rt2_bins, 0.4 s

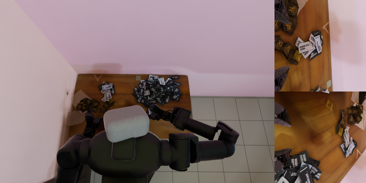R 274 -99 70, 30 64 -71, 91 -42 1, 51. L 274 230 116, 82 -11 -57, -13 -99 1, 92. Camera 41 -44 1268, 31 0 -95, 1 -100 1

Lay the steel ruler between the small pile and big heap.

0 60 168 118 126 130 153 121 128 128 128 128 128 128 0
